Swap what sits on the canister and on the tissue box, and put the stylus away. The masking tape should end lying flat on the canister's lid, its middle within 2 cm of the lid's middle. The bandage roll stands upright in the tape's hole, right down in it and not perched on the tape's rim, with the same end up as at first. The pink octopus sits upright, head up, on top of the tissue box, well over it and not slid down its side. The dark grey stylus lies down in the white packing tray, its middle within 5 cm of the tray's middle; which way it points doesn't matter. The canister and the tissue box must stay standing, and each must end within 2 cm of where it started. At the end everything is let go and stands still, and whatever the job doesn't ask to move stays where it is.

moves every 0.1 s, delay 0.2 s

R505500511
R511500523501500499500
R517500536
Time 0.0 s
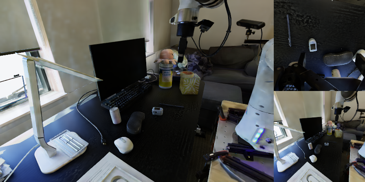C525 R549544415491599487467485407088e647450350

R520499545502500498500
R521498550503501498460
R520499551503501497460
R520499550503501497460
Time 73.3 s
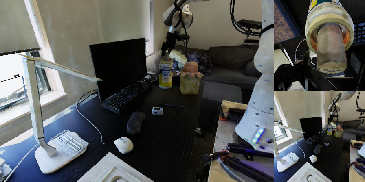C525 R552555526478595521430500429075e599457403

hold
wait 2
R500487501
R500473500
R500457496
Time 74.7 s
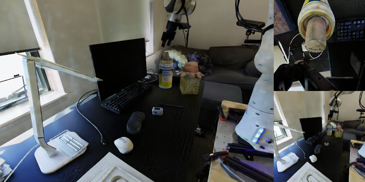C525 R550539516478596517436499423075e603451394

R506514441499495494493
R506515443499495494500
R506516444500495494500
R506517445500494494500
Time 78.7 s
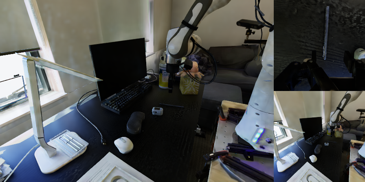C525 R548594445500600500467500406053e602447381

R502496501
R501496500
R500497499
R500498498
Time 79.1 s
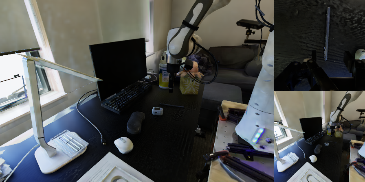C525 R548594446500600500466500406053e602447380

R501500499
hold
hold
hold
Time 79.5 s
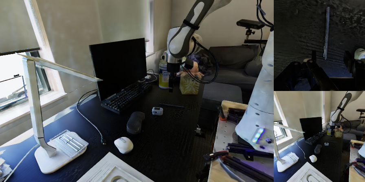C525 R549593445500600500466500406053e602447380

hold
R501511499
R502521498
R503533497
R502543498
R501550499
R499550501
R497542502
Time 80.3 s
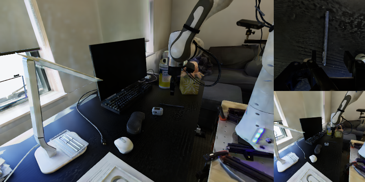C525 R551600443500600501466501406053e599449383

R495536503
R493529504
R491524505
R491521505
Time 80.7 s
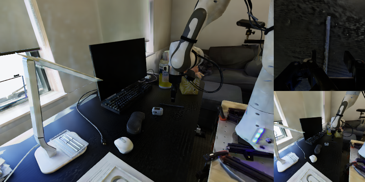C525 R552610443501600501466501406053e593452390

R491520504
R491519504
R491520503
R491520503
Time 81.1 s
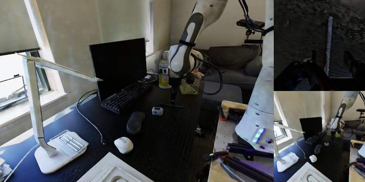C525 R552613443501600501466501406053e591454392

R491520503
R491518503
R491515503
R492512503
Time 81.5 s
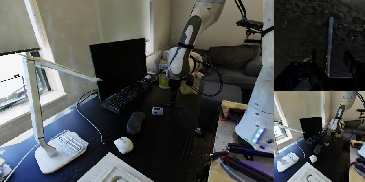C525 R552616443501600501466501406053e589456394

R492511503
R492510503
R493509502
R496508502
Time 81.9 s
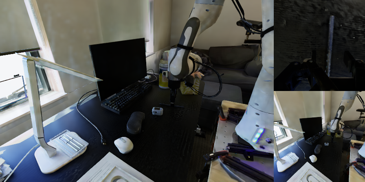C525 R551617443501600501467501406053e588457395

R499505502
R501501502
R502498501
R501497500
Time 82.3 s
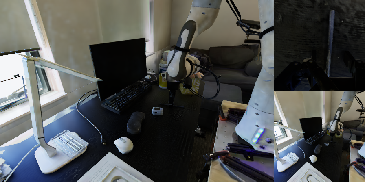C525 R550620444500600500467500406053e586458397

R501497499
R500497498
R500497498
R501497499
R501497499
R501497499
R501497499
R501497499500501500460
R501497499500501500460
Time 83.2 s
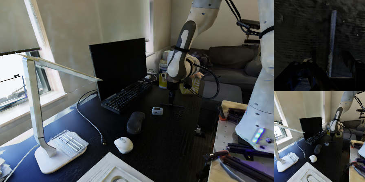C525 R550620444500600500467500406053e586459398

R502498498500501500460
R502499498499501499464
R502499497499501499478
R502500498499501499488
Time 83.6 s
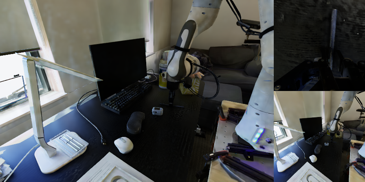C525 R549619444500600500466500406012e587458397

R501500499500501500492
R501500499500501500492
R501500500500501500492
hold
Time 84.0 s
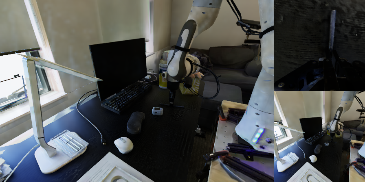C525 R550619444500600500466500406008e587458397

hold
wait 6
R500486500
R499473500
R496463490
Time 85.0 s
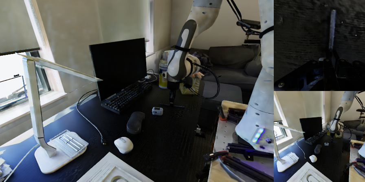C525 R550619444500600500465500406008e588457396

R492459480
R488463467
R485470459501500499492
R484478455
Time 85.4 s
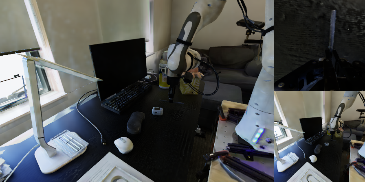C525 R548609441499600499464499407008e592453389

R484483455501500499492
R484486456501500499492
R483487456
R482488456501500499492
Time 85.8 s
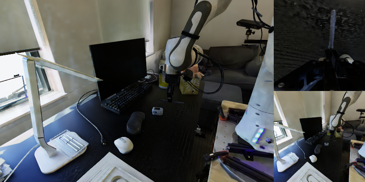C525 R542603428499600499462499408008e597448380

R481488456501501499492
R480489456
R480489456501501499492
R480490456
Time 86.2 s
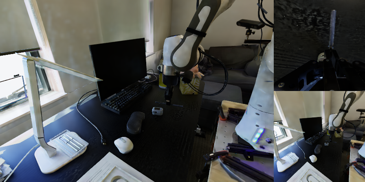C525 R537600414500600499459499409008e599447374

R480490456501500500492
R480491456502501500492
R479492456
R479492455501501500492
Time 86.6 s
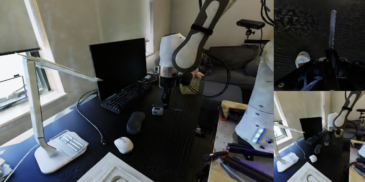C525 R531598401500600499457499410008e601446369

R479492455501501500492
R478493455
R477493455501501500492
R475493455501501500492
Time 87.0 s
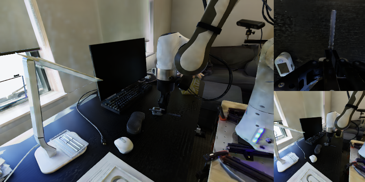C525 R526597388500600499455499411008e601446366

R474493455500502500492
R473494455
R472495454500501499492
R472497453500501499492
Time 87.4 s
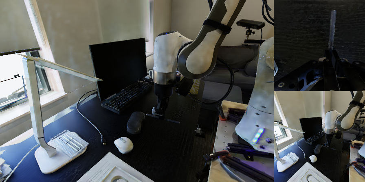C525 R521595375499600500452499412008e601445363

R471499452500501499492
R470502452500501499492
R470504451
R470507451500501499492
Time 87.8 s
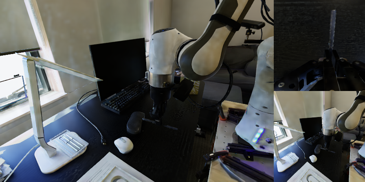C525 R516592363499600500450500414008e600446361

R469508450
R469509450499501499492
R469509449
R469510449
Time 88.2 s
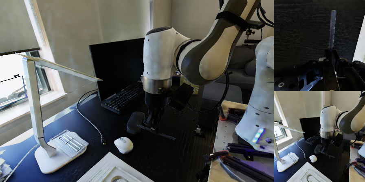C525 R510592350499600501447500415008e596447360

R469511449500500498492
R469513448
R469514448499500498492
R469516448
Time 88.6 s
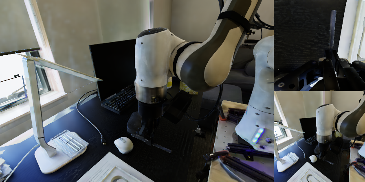C525 R505592338499600501446500416008e590449359

R470518449499500499492
R470521450
R471524451
R476522464
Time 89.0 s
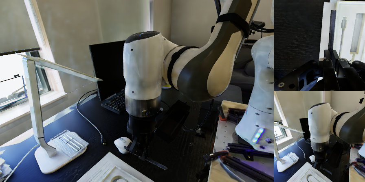C525 R498594323499600500445499416008e582452358

R479528473
R482531481
R485529487
R487529489
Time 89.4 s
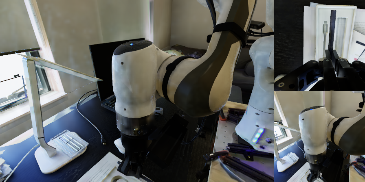C525 R495598315500600499445499416008e574456356

R487528491
R488527492
R489523493
R489521493
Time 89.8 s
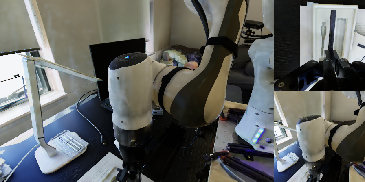C525 R494604314501600500445500417008e570459356

R489520492
R489521492
R490522492
R490523492
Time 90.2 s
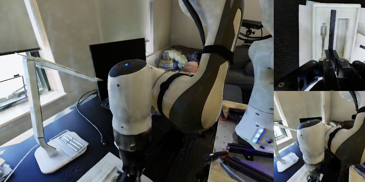C525 R494606314501600500445500417008e568461355

R491520493
R490517493
R490514493
R490513493
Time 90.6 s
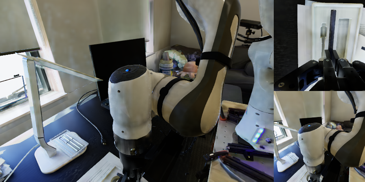C525 R494609314501600500445500417008e567462355

R491512493
R491512493
R493512493
R494509495
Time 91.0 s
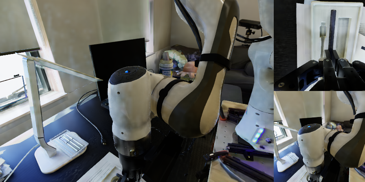C525 R493610313500600500445500416008e565463355

R496506498
R498501500
R500498501
R501496501
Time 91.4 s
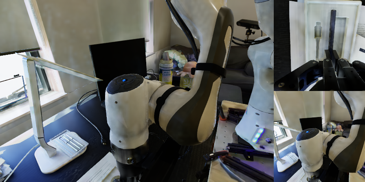C525 R491613312500600500446500416008e563465354

R502496501
R502496501
R502496501
R502496501
R502496501
R503497501
R503497501
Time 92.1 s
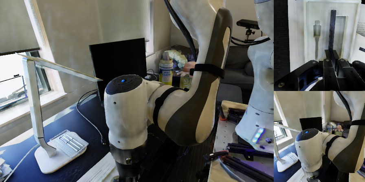C525 R490613312500600499446499416008e563466354

R504498501
R504499501
R504500501
R503500501
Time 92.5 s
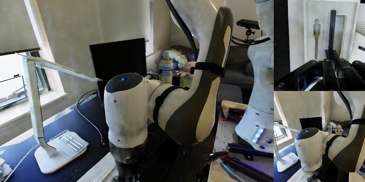C525 R490612312499600500446499416008e563465354

hold
hold
hold
hold
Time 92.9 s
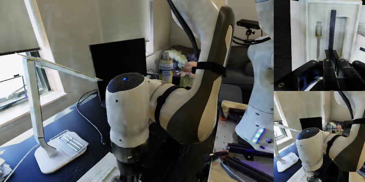C525 R491612312500600500446500416008e563465354

R500500500500500500519
R500500500500500500519
R500500500500500500519
R500500500500500500509
hold
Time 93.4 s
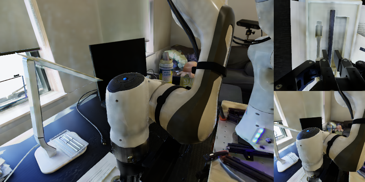C525 R491612312500600500446500416027e564465354

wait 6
R500489500
R500477500
R499458501500500499516
R499443502500500499516
R498435503499500499534
